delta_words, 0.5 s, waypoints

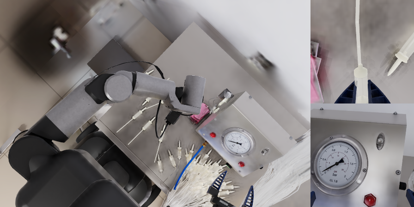R 304 1021 -227, 47 28 84, 87 1 -50, 102. L 132 1182 73, 0 100 0, -81 0 58, 11. Camera 1232, 1 100 5, 100 -1 0

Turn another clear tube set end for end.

L left 26 up 5 near 39 tipnear 4 ccw 15 tipright 3 close 1
